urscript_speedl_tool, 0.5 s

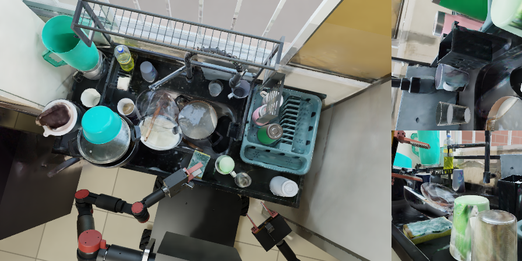R 252 1254 -188, -60 -17 78, 79 1 61, 70. L 12 1238 -14, 82 22 52, -2 94 -35, 70. Camera 1422, 0 99 12, 100 0 0

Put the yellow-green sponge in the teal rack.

speedl(in_tool([0.000, 0.000, 0.000, 0.00, 0.00, 0.00]), a=5) # right
rq_move(0) # right
speedl(in_tool([-0.062, 0.005, 0.020, -0.10, -0.20, -0.44]), a=5) # left
rq_move(0) # left
